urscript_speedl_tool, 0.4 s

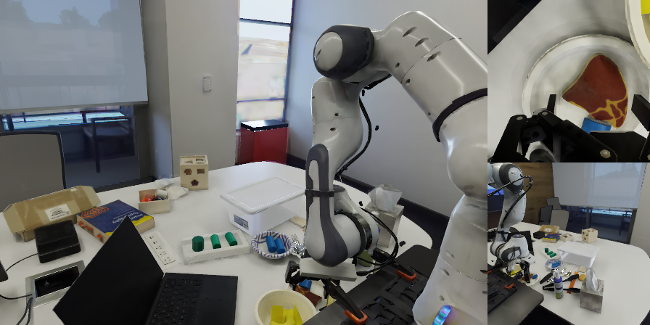R 210 652 687, -4 100 0, -100 -4 6, 87. Camera 664, 1 34 94, 100 -3 0

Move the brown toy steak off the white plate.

speedl(in_tool([0.000, 0.000, -0.001, 0.00, 0.00, 0.00]), a=5)
rq_move(1)
